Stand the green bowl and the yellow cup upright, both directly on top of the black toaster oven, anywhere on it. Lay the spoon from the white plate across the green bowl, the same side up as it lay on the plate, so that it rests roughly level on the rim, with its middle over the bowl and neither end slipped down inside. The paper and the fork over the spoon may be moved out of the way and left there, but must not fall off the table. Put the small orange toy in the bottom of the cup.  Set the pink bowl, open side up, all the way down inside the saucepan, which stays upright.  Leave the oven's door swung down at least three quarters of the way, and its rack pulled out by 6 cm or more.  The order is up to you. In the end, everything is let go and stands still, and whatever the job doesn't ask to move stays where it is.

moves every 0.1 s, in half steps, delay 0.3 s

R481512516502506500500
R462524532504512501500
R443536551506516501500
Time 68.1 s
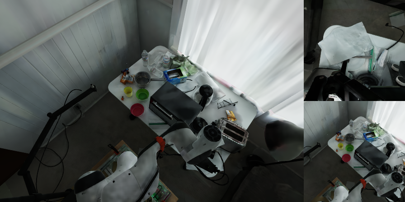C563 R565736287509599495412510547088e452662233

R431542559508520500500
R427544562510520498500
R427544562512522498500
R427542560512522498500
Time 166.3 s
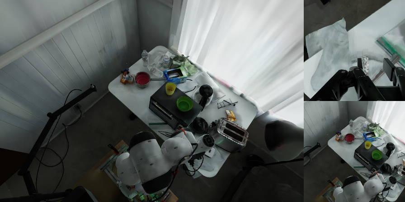C563 R575803298499600499477500597039e497657269

R542542508497490513500
R532544506500492510500
R521532504502494508500
R515530501503494505500
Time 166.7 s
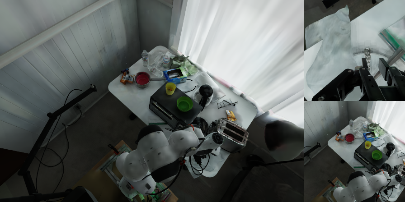C563 R582806299490599496472501596027e504660277

R509528502505496503500
R505526503
R505520503
R507520503
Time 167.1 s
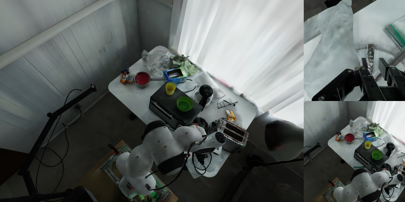C563 R585811300487599494469502595027e510664282

R509520502
R509522502
R511526502
R511522504505498497500
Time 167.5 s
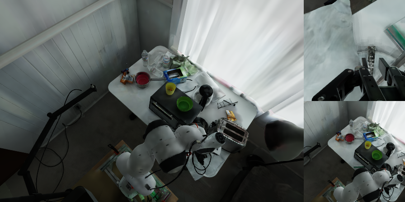C563 R584813300485599494469502595027e511665284

R513518503505498497500
R511516502505498495500
R511516502505498495500
R511516502503498495500
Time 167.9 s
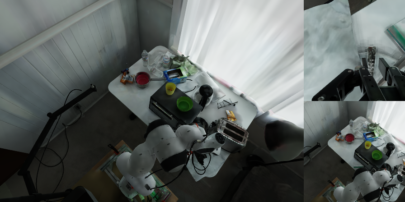C563 R584815300484599494469501595027e512666284

R511516502503498495500
R508516500
R506516499502498498473
R504516499502500498473
R504516499502500498476
